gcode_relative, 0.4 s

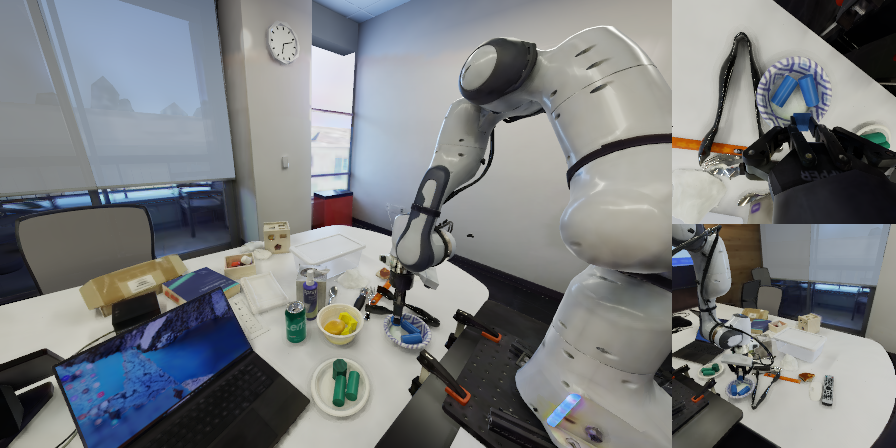R 377 -86 71, -10 10 -99, -45 88 14, 28. Camera 87 492 612, 67 -65 -34, -69 -73 3

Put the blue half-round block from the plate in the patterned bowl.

G91 G1 X-1.4 Y-0.3 Z-31.2 A-0.1 B0.1 C0.8 S0.0
